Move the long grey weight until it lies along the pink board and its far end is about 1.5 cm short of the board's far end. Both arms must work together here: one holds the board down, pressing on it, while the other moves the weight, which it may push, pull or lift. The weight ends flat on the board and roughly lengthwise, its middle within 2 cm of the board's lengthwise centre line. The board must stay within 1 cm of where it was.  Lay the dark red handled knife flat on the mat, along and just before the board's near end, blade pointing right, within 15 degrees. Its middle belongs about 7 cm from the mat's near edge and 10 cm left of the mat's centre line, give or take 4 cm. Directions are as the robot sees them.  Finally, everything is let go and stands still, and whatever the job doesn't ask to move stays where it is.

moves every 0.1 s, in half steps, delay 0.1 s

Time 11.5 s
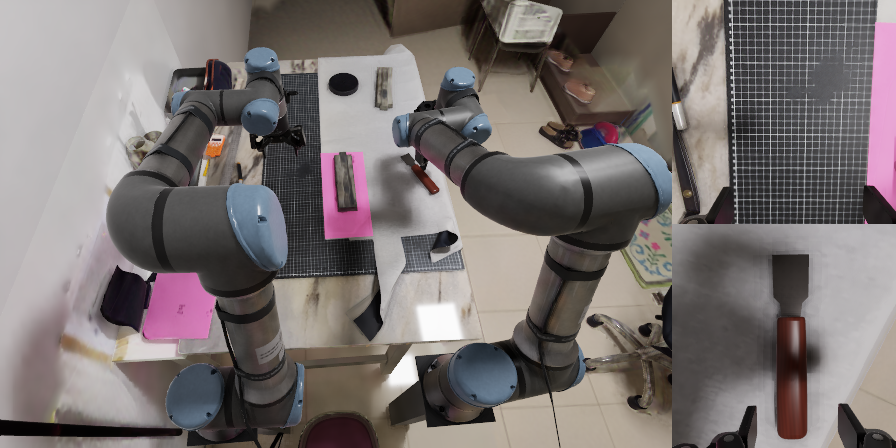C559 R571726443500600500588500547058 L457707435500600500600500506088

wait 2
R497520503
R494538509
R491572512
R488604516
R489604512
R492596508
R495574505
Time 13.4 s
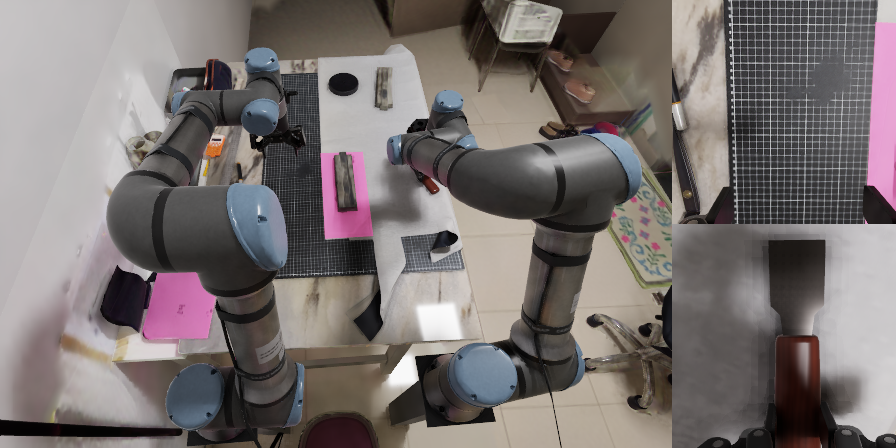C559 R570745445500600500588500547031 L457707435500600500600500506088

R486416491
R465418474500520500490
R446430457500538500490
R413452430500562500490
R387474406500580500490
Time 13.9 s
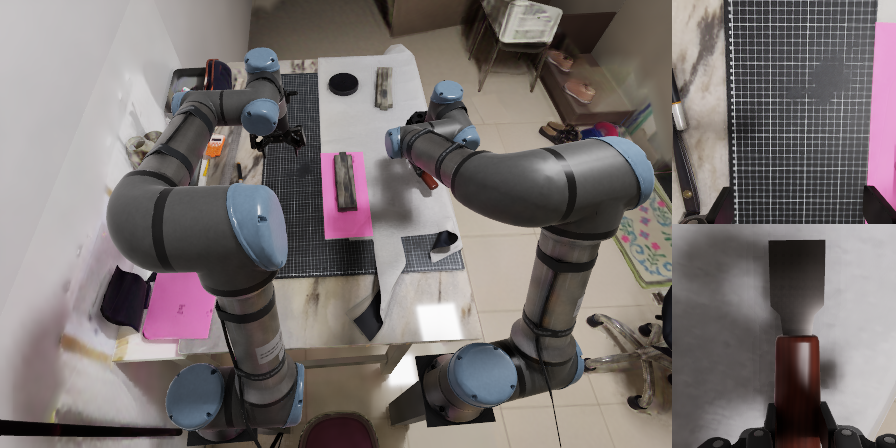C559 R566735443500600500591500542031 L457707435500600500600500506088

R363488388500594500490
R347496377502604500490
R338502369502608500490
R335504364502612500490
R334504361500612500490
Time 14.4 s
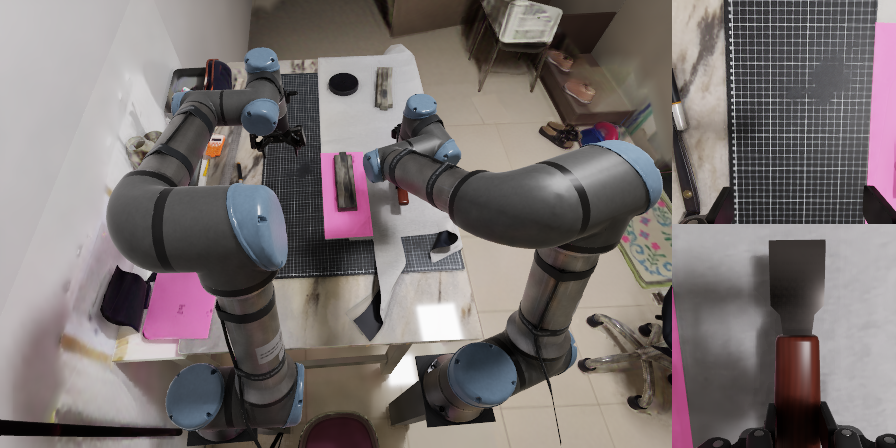C559 R546734426500600500600500495031 L457707435500600500600500506088

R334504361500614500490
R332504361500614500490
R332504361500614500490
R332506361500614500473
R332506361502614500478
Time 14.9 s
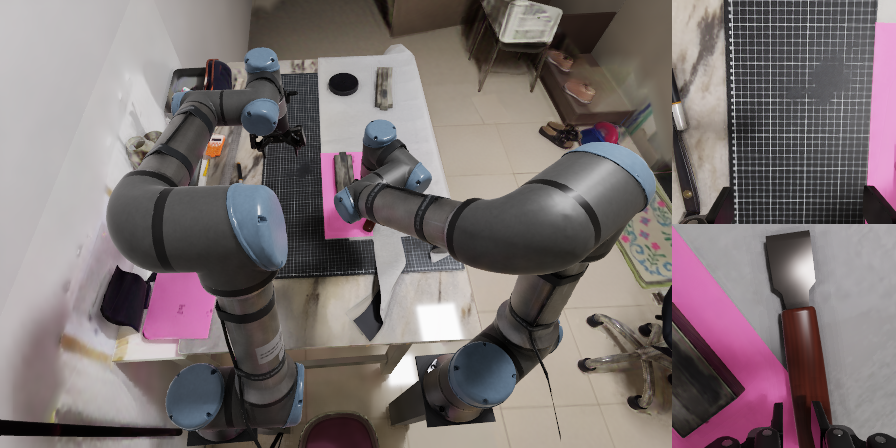C559 R518735404500600500576499435017 L457707435500600500600500506088

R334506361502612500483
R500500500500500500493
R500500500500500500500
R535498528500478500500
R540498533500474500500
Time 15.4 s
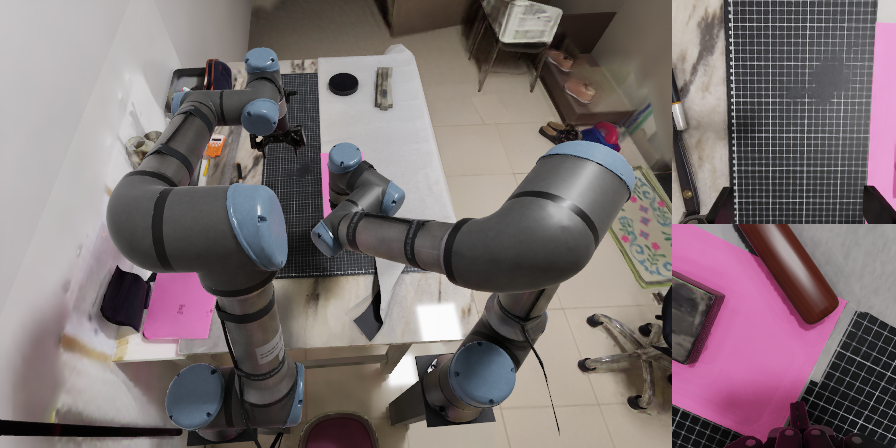C559 R504736393500600500552500415001 L457707435500600500600500506088

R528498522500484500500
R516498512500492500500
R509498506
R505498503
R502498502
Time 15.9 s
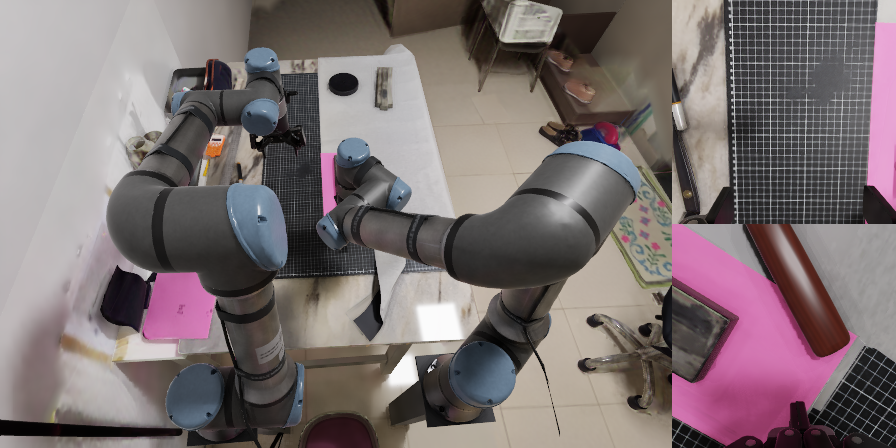C559 R507736395500600500558500419001 L457707435500600500600500506088

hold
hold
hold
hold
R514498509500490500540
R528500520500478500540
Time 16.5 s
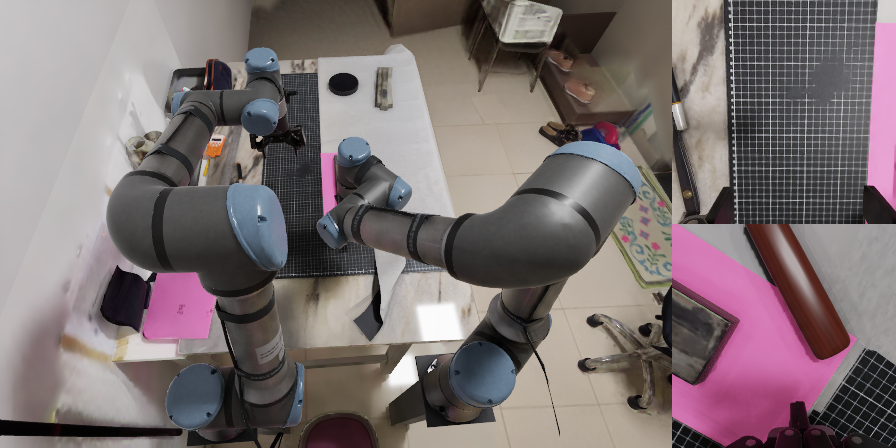C559 R507736396500600500558500419001 L457707435500600500600500506088

R546500535500466500540
R560500544500458500540
R569502550500452500540
R572502553500448500532
R576502555500446500518
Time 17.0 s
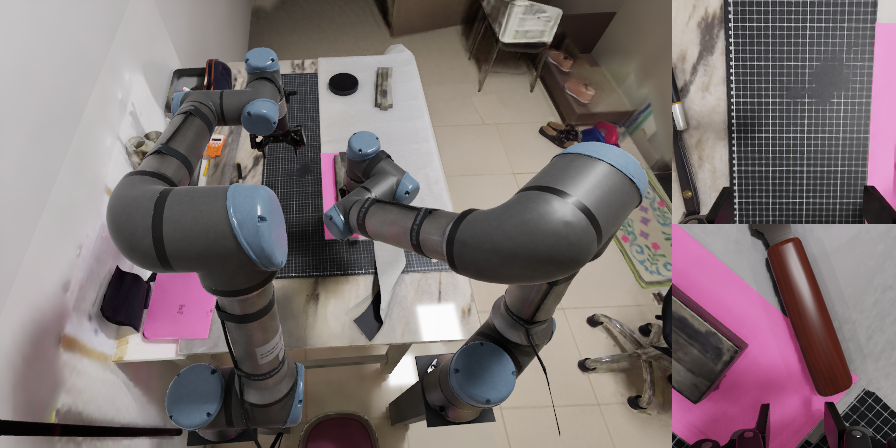C559 R515736401500600500573500432040 L457707435500600500600500506088

R576502555498444500517
R571518552498450500511
R564534547498454500500
R546546533500468500500
R530554523500478502500
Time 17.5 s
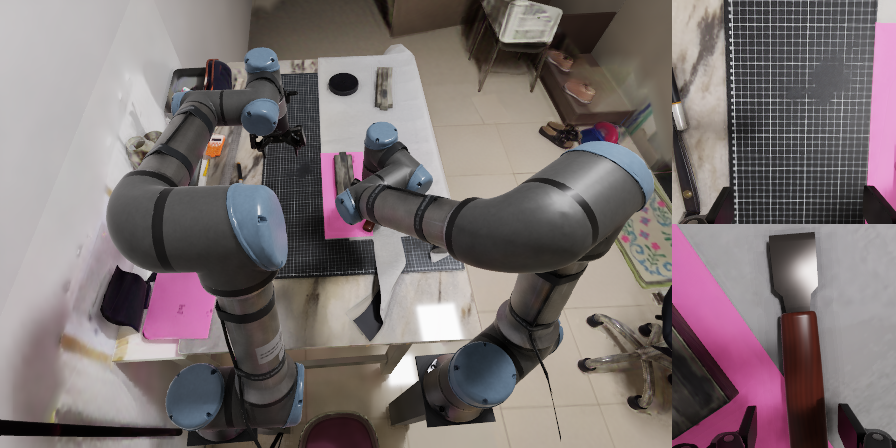C559 R526738409501600500588499453058 L457707435500600500600500506088

R516548512500488502500
R509544504500494500500
R506530501500498500460
R502520498500498500460
R502512498500500500460
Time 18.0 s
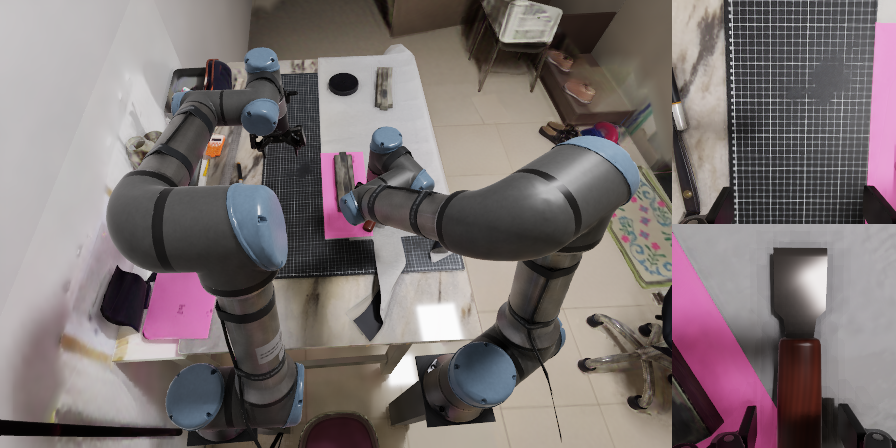C559 R527743411500600500590500457058 L457707435500600500600500506088

R502508498
R502506498500500500460
R502506498500500500468
R502488498500500500470
R502470498498500500470
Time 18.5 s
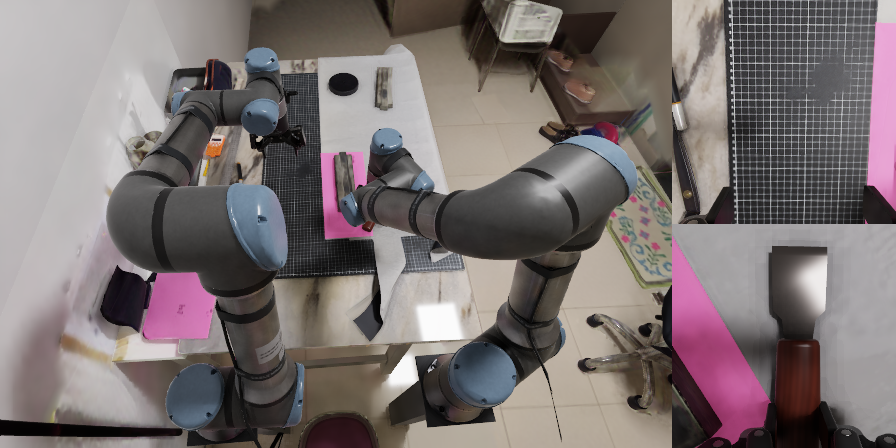C559 R528744411500600500590500457030 L457707435500600500600500506088

R495444493498500500470
R488418489
R465422474500518500490
R442434457500538500490
R410460433502562500490
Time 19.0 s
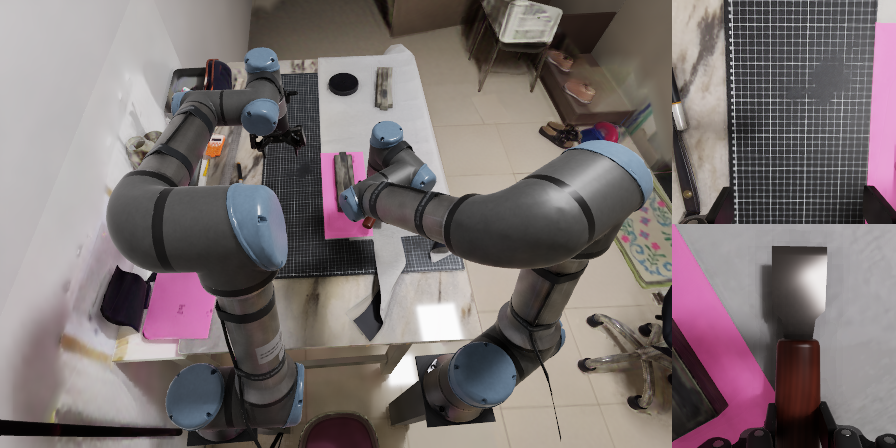C559 R527737409500600499589499455030 L457707435500600500600500506088

R386480412502580500490
R366496393500594500490
R352506382500602500490
R343510376500606500490
R339512373500608500490
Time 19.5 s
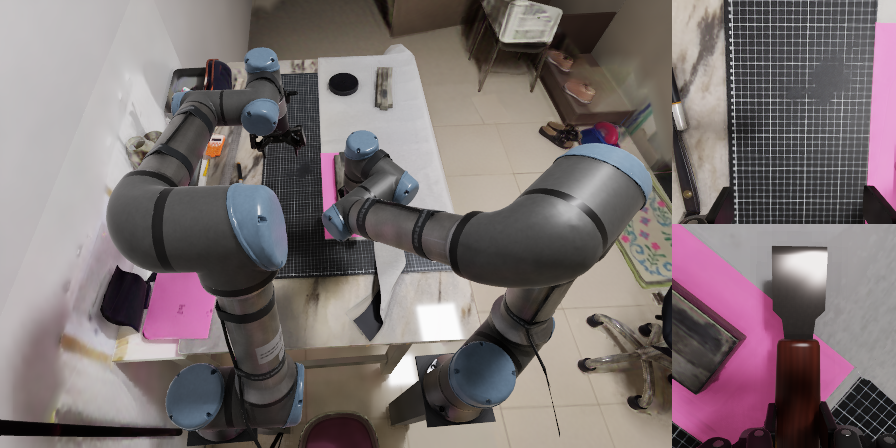C559 R510734396500600500564499423030 L457707435500600500600500506088

R350512381500600500490
R362512390500594500490
R391508411502574500490
R415508428500558500490
R445506453500538500490
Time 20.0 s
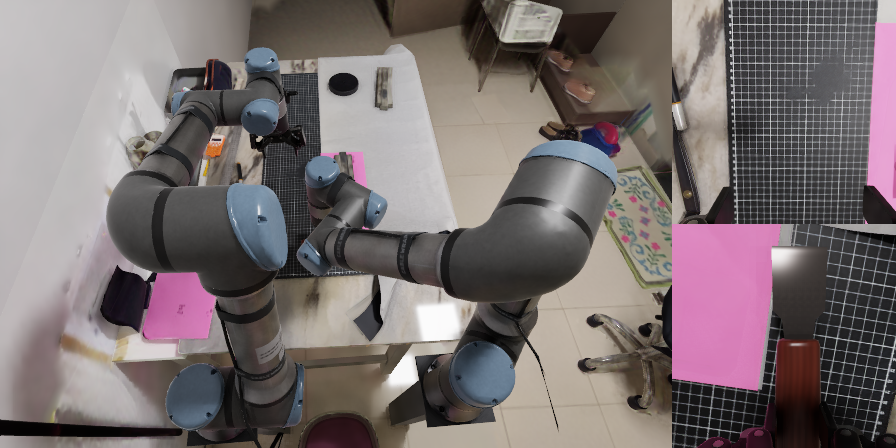C559 R488736380500600500518500402030 L457707435500600500600500506088

R466504470500522500490
R481502484500512500490
R490500492
R495500495
R497500497
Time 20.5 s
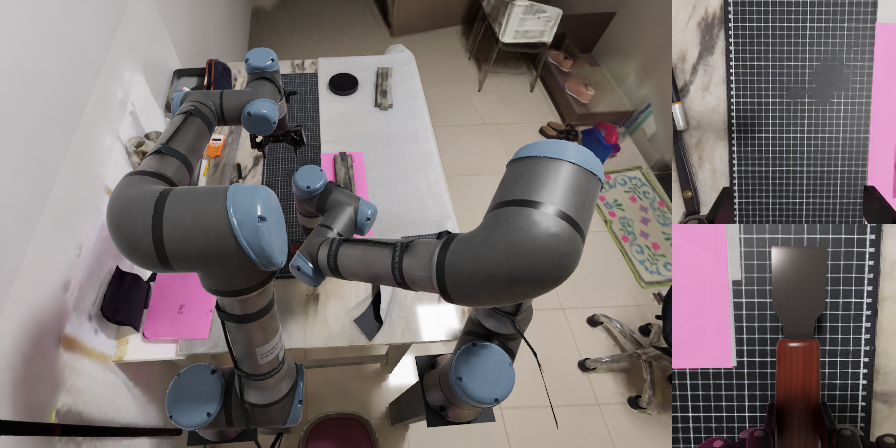C559 R483736375500600500505500400030 L457707435500600500600500506088

hold
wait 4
R502516500
R502532500
R502542500
R502548500
